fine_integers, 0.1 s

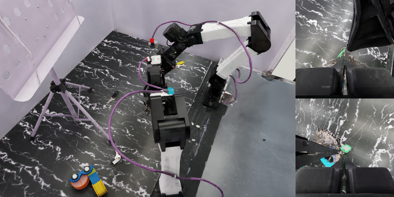R 265 -203 120, 51 43 -74, 32 -90 -30, 2. L 264 -173 107, 30 -89 -34, -90 -39 20, 2. Camera -4 472 844, 28 -55 -79, -89 -45 0
26539,-20310,11995,-25942,-3098,-8403,167,26351,-17279,10670,18229,-10226,10906,166

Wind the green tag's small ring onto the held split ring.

26601,-21429,11442,-26777,-3049,-8229,0,26844,-16671,10535,18366,-11037,11626,0
